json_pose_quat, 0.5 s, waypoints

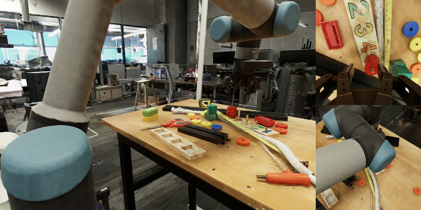R 649 40 89, 7 13 -99, -82 57 2, 45. Camera -40 -308 244, 62 75 -23, 77 -64 -3
{"arm": {"position": [0.649, 0.040, 0.089], "rotation": [0.060, -0.462, 0.884, 0.041], "gripper": 0.045}}

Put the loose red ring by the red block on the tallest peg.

{"arm": {"position": [0.684, -0.064, 0.094], "rotation": [0.057, 0.038, 0.998, -0.008]}}
